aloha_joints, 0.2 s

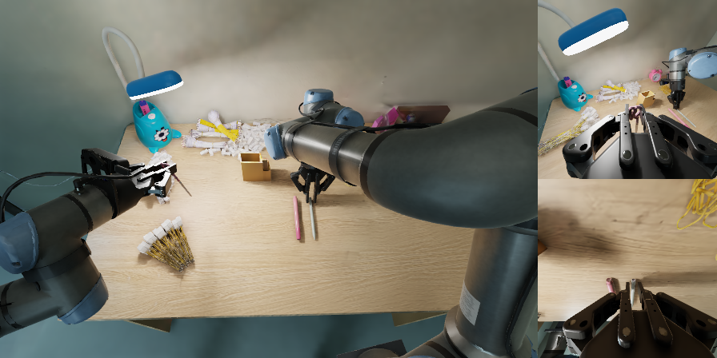R joints -78 -120 -99 -78 101 19, 487 -281 19, -49 9 -87, -18 -98 0, 18. L joints -78 -91 -141 12 46 22, 515 87 247, 68 -57 -46, -60 -79 11, 22. Camera 104 -62 775, 53 -12 -84, -20 -98 1
[-1.370, -1.592, -2.457, 0.214, 0.802, 0.393, 0.25, -1.353, -2.097, -1.735, -1.367, 1.767, 0.340, 0.20]

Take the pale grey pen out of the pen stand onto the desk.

[-1.370, -1.592, -2.457, 0.214, 0.802, 0.393, 0.00, -1.353, -2.097, -1.735, -1.366, 1.767, 0.340, 0.32]
